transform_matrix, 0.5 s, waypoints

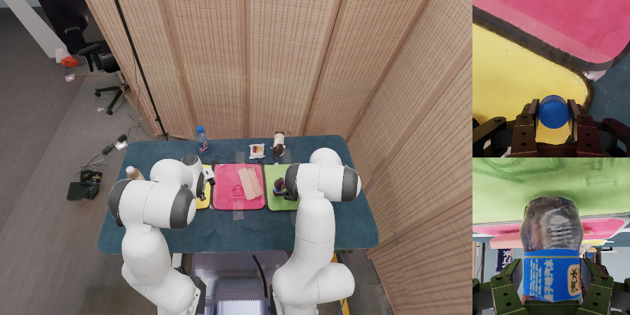R 486 -222 72, 22 91 -35, -97 23 0, 57. L 442 192 61, -2 0 -100, -89 -45 2, 27. Camera -116 -26 1214, 57 3 -82, 1 -100 -2
right matrix: -0.081 -0.973 0.217 0.486 -0.336 0.232 0.913 -0.222 -0.938 0.001 -0.345 0.072; gripper: 0.057
left matrix: 0.450 -0.893 -0.020 0.442 -0.893 -0.450 -0.002 0.192 -0.007 0.019 -1.000 0.061; gripper: 0.027

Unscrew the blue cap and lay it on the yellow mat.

right matrix: -0.082 -0.973 0.218 0.486 -0.338 0.233 0.912 -0.222 -0.938 0.001 -0.348 0.072; gripper: 0.018
left matrix: 0.441 -0.897 -0.004 0.446 -0.897 -0.441 0.003 0.194 -0.005 0.002 -1.000 0.034; gripper: 0.000
